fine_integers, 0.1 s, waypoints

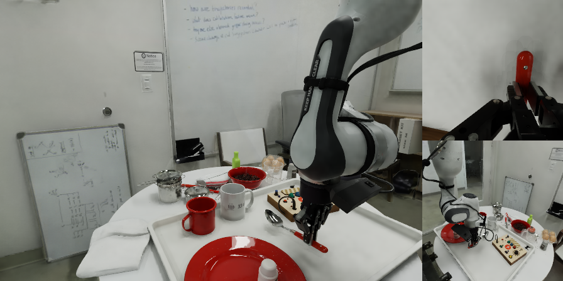R 438 42 50, 3 0 -100, -8 100 0, 14. Camera 128 485 429, 85 -46 -24, -48 -88 -2
43827,4171,4965,-1307,31131,38,1445

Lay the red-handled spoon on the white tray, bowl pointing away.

43556,4090,2965,-465,30940,60,42
